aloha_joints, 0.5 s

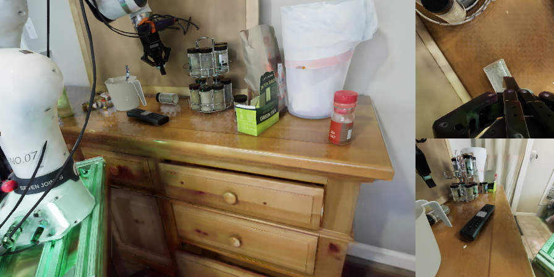R joints 45 13 13 -112 -20 120 -35, 361 464 140, 17 -17 -97, -96 -26 -12, 0. Camera 222 -590 354, 24 86 -45, 94 -32 -10
[0.782, 0.235, 0.234, -1.949, -0.355, 2.094, -0.604, 0.00]

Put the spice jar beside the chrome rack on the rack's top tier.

[0.778, 0.239, 0.242, -1.983, -0.319, 2.135, -1.002, 0.00]
